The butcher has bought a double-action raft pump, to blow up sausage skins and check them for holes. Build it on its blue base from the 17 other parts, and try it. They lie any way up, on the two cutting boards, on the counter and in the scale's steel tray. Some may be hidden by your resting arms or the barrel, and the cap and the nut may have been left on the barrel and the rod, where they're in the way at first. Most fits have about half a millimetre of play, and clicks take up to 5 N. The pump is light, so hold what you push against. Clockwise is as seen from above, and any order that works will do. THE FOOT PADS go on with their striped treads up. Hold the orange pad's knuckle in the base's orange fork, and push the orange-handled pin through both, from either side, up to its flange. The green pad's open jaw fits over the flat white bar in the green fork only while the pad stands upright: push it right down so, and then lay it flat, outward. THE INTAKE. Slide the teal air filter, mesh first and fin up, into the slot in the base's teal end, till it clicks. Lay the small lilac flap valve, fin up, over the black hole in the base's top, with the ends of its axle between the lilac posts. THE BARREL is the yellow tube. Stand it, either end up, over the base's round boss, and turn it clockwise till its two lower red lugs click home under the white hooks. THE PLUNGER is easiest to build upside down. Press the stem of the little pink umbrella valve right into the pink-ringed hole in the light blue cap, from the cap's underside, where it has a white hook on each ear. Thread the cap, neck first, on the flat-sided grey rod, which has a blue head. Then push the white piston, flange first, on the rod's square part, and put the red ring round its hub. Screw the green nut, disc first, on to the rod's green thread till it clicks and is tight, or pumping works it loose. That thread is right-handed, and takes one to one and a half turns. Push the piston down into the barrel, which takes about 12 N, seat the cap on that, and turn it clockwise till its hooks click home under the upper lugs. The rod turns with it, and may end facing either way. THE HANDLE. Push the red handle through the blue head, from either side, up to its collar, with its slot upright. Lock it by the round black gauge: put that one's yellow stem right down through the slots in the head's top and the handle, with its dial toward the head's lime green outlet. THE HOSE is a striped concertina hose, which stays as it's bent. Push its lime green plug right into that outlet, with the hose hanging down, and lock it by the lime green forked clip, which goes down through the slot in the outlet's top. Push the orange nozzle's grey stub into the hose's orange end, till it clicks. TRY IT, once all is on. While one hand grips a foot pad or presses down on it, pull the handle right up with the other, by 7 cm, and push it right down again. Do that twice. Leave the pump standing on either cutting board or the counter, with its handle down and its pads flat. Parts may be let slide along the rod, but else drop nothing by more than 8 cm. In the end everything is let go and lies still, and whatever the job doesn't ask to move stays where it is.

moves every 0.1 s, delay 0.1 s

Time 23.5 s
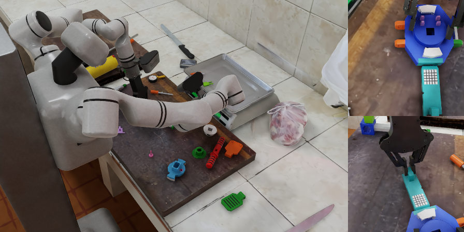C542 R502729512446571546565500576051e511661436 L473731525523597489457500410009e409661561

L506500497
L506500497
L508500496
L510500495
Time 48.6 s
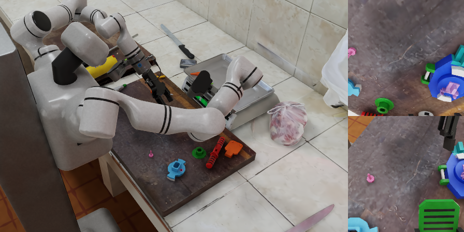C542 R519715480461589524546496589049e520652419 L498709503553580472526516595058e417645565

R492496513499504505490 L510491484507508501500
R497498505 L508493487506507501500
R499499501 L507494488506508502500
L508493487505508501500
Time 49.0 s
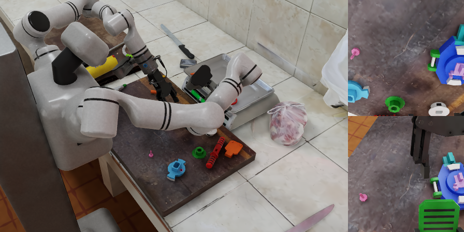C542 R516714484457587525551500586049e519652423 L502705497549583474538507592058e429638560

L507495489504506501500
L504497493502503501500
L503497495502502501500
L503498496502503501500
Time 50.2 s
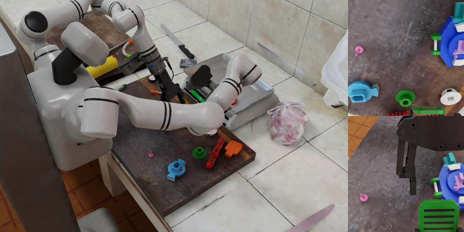C542 R516714484457587525551500586049e519652423 L506701490544586475550500587058e439633553

L504509499500501501500
L507515497
L507516496
L503509497
L503508498
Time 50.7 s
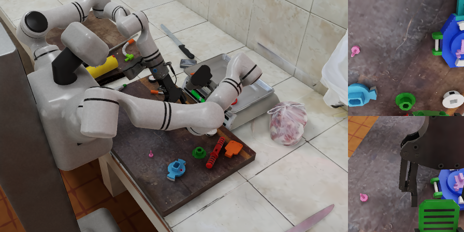C542 R516714484457587525551500586049e519652423 L508705489543587475551500586058e440635551

L504508498
L503509498
L503508498
L502505499
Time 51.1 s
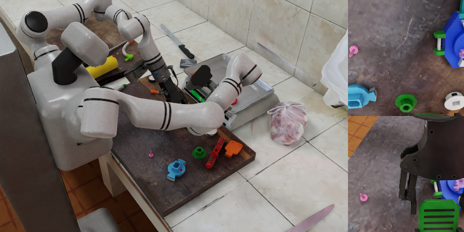C542 R516714484457587525551500586049e519652423 L510708488543587474551500586058e441637551

L502505499
L503506499
L503507498
L502505499
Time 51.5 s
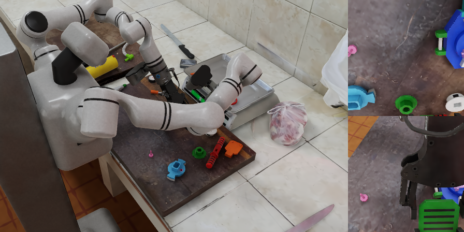C542 R516714484457587525551500586049e519652423 L511710487543587474551500586058e441638550

L500502500499500500477
L500501501500500500477
L500501501500500500485
L500500500500500500488
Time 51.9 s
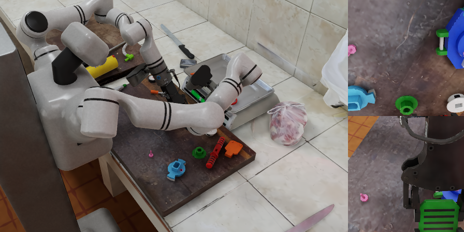C542 R516714484457587525551500586049e519652423 L511711487543587474551501586049e441639549

L500500500500500500487
L500500500500500500488
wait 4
R500500500500500500514
R500500500500500500510
R500500500500500500507
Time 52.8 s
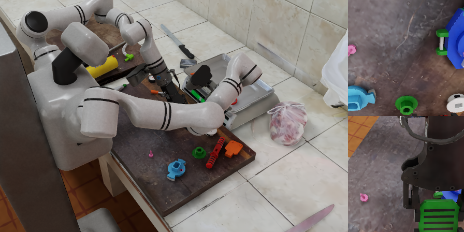C542 R516714484457587525551500586054e519652423 L511711487543587474551501586049e441639549

hold
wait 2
R504491498
R509482495
R513476493
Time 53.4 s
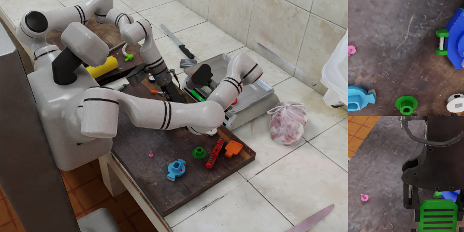C542 R517711483456586525550500586058e520650423 L511711487543587474551501586049e441639549

R514475492
R509472495 L496499507500496506490
R503470498 L492497513499492512490
R501469500 L498495510491474513490
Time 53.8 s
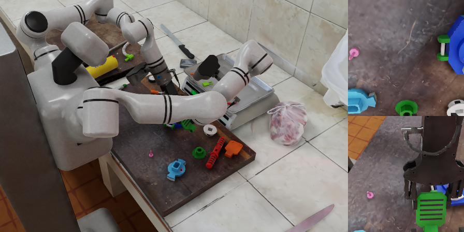C542 R520701481456586525551500586058e521643424 L509711489538589475548504588049e442638549

R501468500 L501497504484458513490
R501480500 L500499499482455512490
R501493500 L500500499482455512490
L500500500483455511490
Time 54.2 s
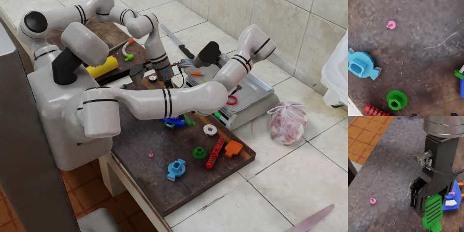C542 R520691482457586526550500586058e522637425 L509710491535591476488530595049e443638548

Re501494495 L500500500483455512490
Re502494494 L496499505491471512490e504506494
R502499500 L493497512498486513490e508499490
R500500499 L490497514500490514490
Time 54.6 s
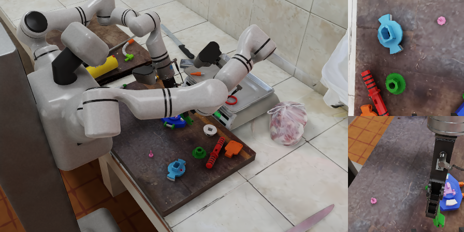C542 R521691481457586526551500586058e522635424 L508710493531593478437537569049e444639546

L491495513500490514490
L492494514501489513490
L493494513502489513490
L495496507501494508490
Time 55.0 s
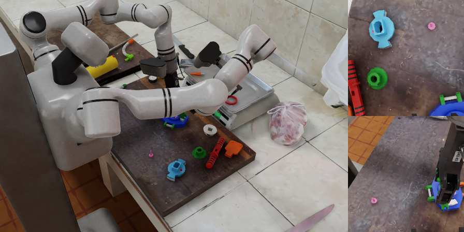C542 R520691481457586525551500586058e522635424 L504708499515597483422522558049e448635541

L496497505501495507490
L494497507502494508490
Re501494496 L495496508502494507490
Re501494496 L496498504501497504490
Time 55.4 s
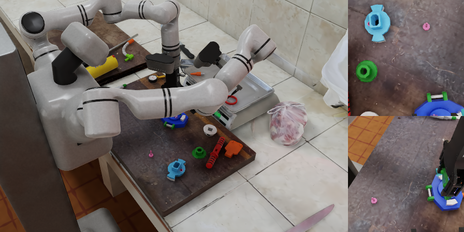C542 R521691481457587525551500586058e522635424 L503707502506599486415513552049e451632537

R501498501 L497499504501497504490
L496499504501496505490
L496498505501496505490
L496498504501496505490
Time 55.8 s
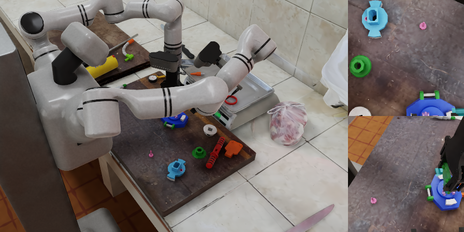C542 R521691481457587525551500586058e522634423 L501706505500599488412506546049e453630533

L496498505502496506490
L498499502501498504490
hold
hold
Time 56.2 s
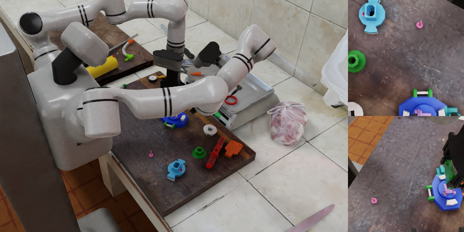C542 R520691481457586525551500586058e522634423 L500706507495599489409500542049e455628529

hold
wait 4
L495510491496500502490
L491520482491501504490
L491522481490500505490
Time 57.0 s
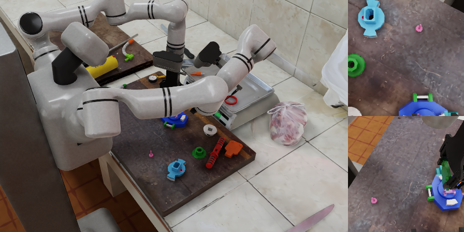C542 R521691481457587525551500586058e522634423 L499708504493599486410500543049e455630528

L493519485493499504490
L496516491496500502490
L498514496
L500510500
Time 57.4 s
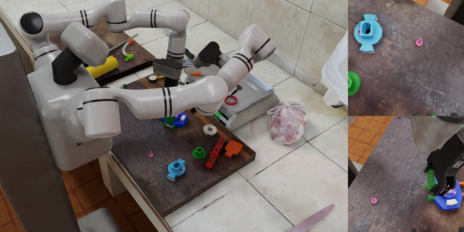C542 R521691481457587525551500586058e522634423 L496715499488597477410499544049e455635527

L500507501
L500506502
L500506501
L500506501
